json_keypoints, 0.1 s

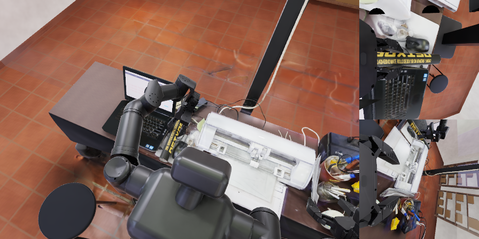R 265 -453 274, 74 31 -59, 39 -92 1, 108. L 400 233 46, -39 21 -90, -8 96 26, 49. Camera -123 -32 1135, 48 21 -85, 41 -91 0
{"right": {"points": [175.8, -489.6, 344.7, 240.5, -393.8, 273.2, 289.8, -511.7, 273.9]}, "left": {"points": [446.6, 207.4, 153.4, 397.1, 265.9, 54.8, 402.5, 199.6, 36.8]}}

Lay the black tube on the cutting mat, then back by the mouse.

{"left": {"points": [446.6, 208.2, 149.7, 397.8, 258.5, 48.9, 401.8, 208.9, 35.3]}}
